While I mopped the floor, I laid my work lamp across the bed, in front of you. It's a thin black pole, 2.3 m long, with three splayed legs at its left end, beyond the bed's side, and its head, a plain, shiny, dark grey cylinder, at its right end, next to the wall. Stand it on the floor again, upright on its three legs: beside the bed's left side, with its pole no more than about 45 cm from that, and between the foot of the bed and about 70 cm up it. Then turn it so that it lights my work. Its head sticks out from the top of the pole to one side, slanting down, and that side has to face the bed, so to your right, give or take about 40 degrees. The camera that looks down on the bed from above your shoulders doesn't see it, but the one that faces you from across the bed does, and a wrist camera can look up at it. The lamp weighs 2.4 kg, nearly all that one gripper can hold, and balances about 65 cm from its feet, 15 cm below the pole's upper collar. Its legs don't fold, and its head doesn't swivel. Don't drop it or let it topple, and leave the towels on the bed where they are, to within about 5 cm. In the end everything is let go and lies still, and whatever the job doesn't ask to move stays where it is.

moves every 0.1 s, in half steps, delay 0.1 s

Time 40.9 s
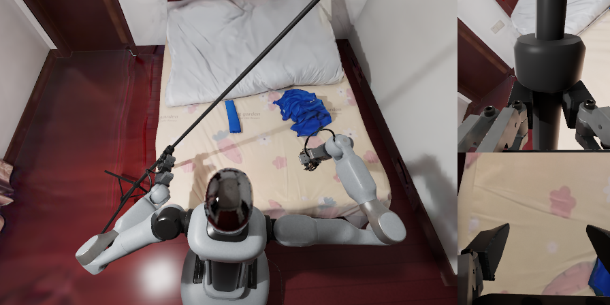C562 R600794391478595521475474593074e643727290 L417797415499519598580559489024e373760268

L450480481505496493490
L443478478504498491490
L446480481503496493490
L446482481505496493490
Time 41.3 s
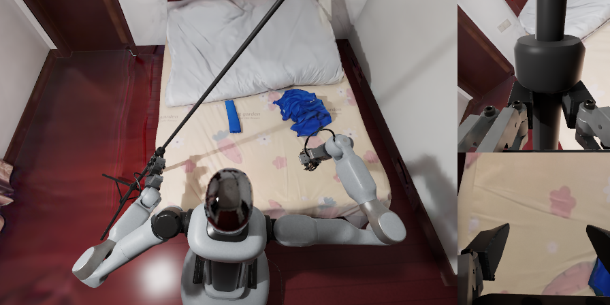C562 R600794391478595521475474593074e643727290 L407794411498517599583555492024e377756257

L443480476504498491490
L445482479505496493490
L444482482505496493490
L443482478504498491490
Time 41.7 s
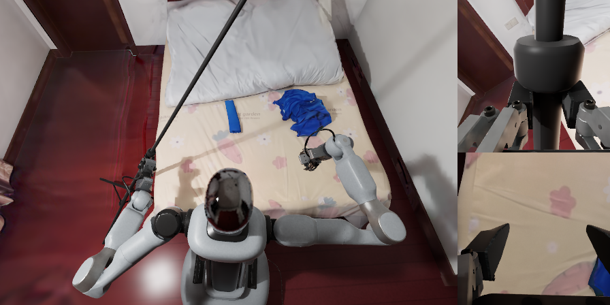C562 R600794391478595521475474593074e643727290 L397791407497515599586551495024e382754249

L445482479505496493490
L443480480505496495490
L441476478505498493490
L446476481507496493490
